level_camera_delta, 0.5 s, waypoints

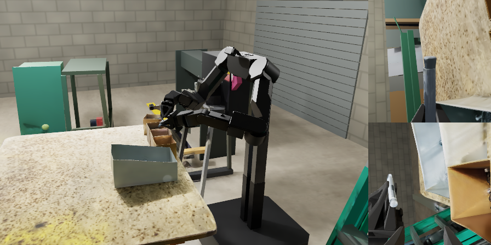R -108 610 1733, -15 33 -93, -3 94 33, 34. L -111 593 1610, -87 29 39, 30 95 -5, 9. Camera 817, 0 34 94, 100 0 0

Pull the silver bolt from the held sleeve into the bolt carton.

R506480459463506498501 L500500500500500500491
